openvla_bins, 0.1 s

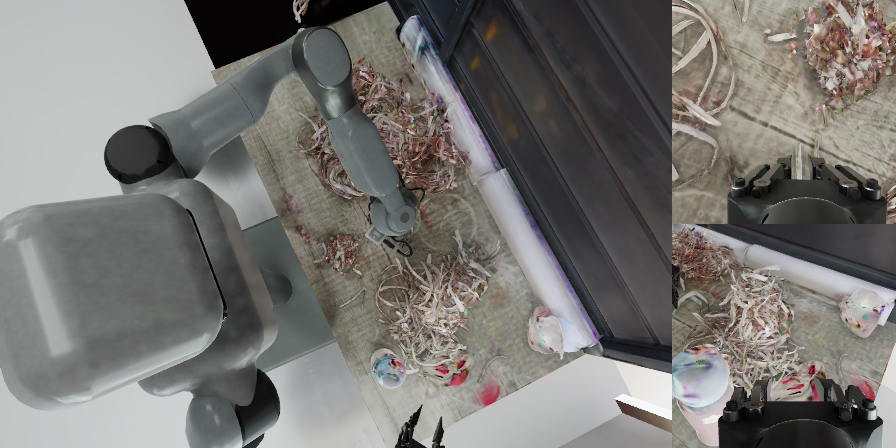R 213 432 966, 44 -52 73, 86 49 -17, 50. L 127 15 1206, 0 17 99, -79 -60 10, 20. Camera 1220, 0 -16 -99

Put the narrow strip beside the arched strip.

126 123 124 116 124 105 58 122 122 114 128 127 127 58
